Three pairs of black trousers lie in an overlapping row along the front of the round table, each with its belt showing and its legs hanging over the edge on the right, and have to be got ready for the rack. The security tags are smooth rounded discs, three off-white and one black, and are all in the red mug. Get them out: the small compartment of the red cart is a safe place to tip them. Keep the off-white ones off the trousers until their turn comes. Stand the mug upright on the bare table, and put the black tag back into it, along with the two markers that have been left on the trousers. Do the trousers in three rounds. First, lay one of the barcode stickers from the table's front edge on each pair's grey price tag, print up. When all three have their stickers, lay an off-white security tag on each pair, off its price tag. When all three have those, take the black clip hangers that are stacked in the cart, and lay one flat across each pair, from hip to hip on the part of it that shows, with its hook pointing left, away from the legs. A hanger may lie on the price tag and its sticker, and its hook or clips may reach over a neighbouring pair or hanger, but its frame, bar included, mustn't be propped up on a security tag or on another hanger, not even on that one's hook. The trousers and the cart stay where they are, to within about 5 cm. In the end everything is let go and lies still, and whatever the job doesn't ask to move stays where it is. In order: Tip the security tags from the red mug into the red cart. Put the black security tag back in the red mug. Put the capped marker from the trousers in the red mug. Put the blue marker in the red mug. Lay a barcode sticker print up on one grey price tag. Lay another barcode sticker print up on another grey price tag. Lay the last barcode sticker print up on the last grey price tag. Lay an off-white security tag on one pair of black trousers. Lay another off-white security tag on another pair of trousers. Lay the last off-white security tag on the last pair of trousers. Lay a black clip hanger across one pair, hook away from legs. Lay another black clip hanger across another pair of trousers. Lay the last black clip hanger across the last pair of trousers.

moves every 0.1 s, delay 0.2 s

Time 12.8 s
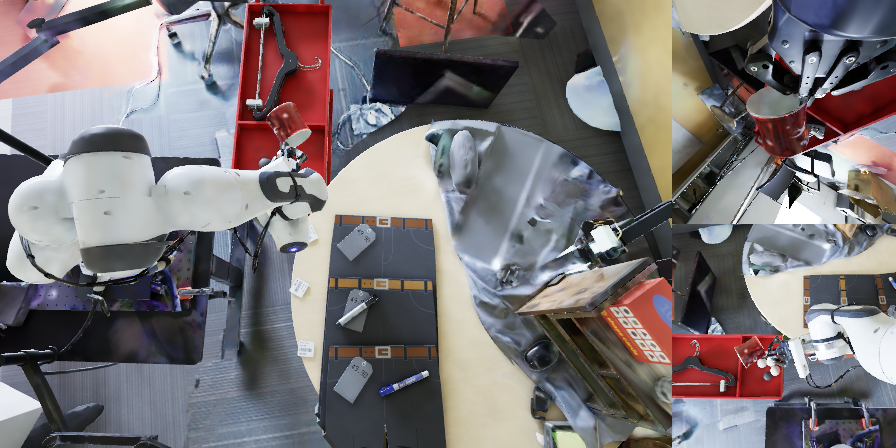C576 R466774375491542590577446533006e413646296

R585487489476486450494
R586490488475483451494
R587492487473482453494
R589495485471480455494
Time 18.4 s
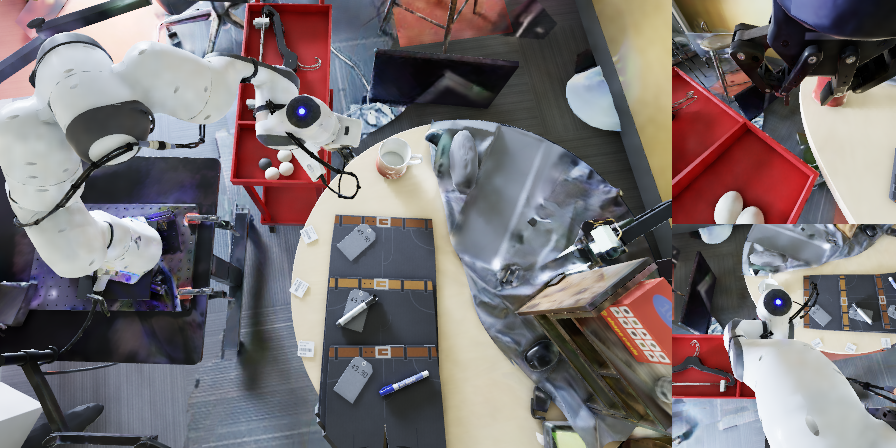C576 R496778376523596517443499582052e400643336

R412520517487497515500
R420519516488498514500
R428518514489498513500
R453510505492499509500
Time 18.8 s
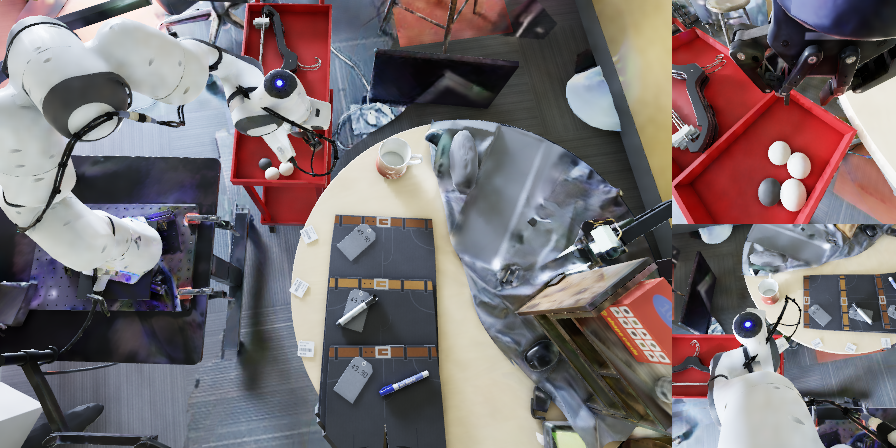C576 R470786385508599507439499579052e392641342

R475504498494500505500
R490500492496502503500
R496498491496502502500
R496498492497502502500
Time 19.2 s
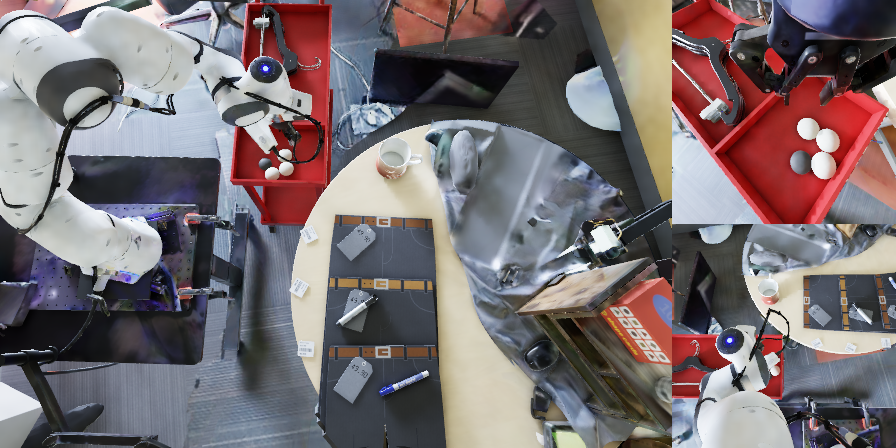C576 R460789388502600503437499578052e388641345

R495498494497502502500
R496497496
R497497498
R498496500
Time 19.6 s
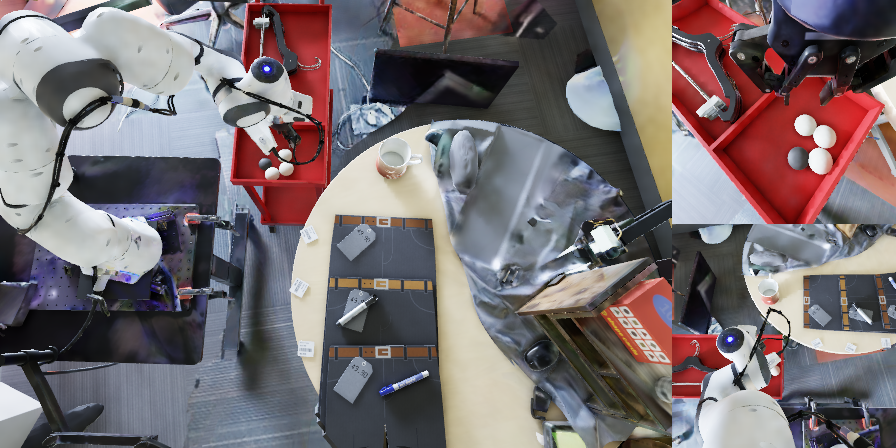C576 R459789386500600500438500579052e388641345

R499496501
R499497501
hold
hold
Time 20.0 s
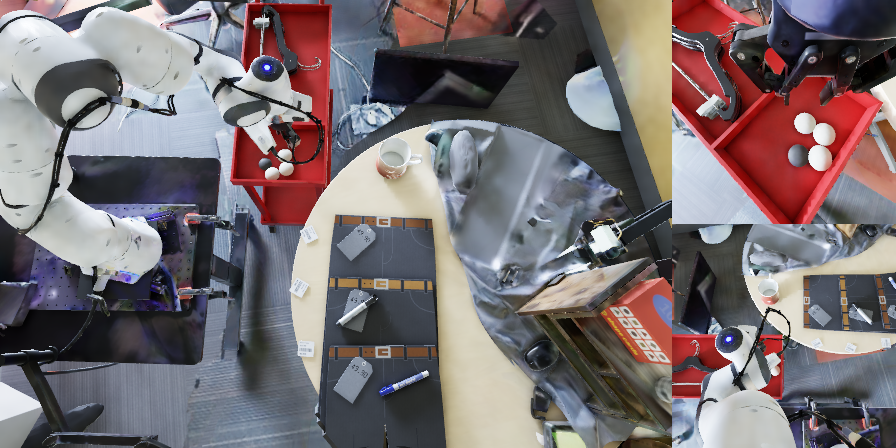C576 R459789386500600500439500579052e388641345

hold
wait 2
R496502496500492500500
R492503493500485500500
R489504492500478499500
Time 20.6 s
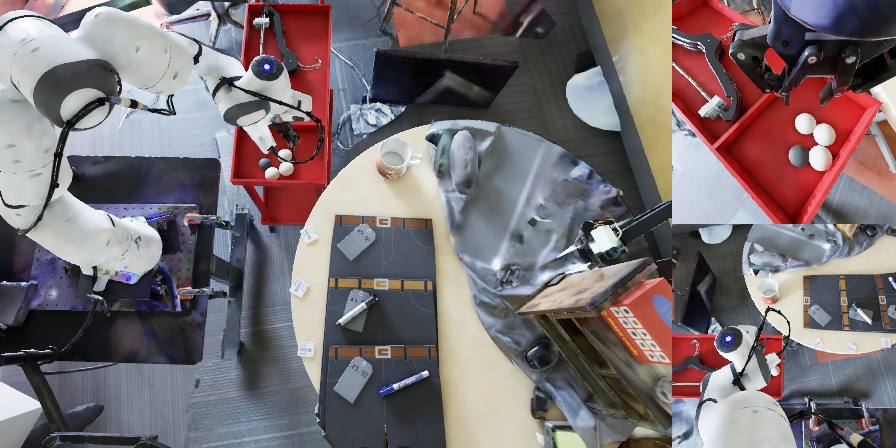C576 R459788386500600500438500579052e388641345

R488504492501475499500
R488503493502474499500
R488503492503474499500
R489503492503473499500
